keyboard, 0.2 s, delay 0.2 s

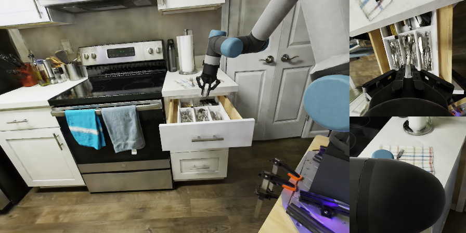R 142 310 876, -19 98 3, 96 20 -20, 15. Camera 333, -4 45 89, 100 8 0

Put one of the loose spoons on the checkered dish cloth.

> f31 w2
